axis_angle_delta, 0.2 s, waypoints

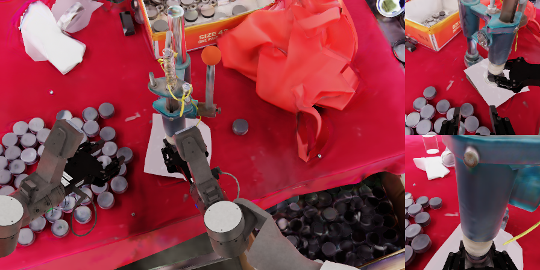R 488 175 58, 80 45 -41, 49 -87 0, 34. L 420 295 130, 70 -49 -52, -57 -82 0, 45. Camera 40 87 1072, 42 3 -91, 8 -100 0

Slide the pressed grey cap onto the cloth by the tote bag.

right position: 0.1 -0.1 0.0; rotation: -0.44 -0.78 -0.45 0.2; gripper: 0.0
left position: 0.0 0.0 0.0; rotation: 0.77 0.64 -0.07 0.1; gripper: 4.6
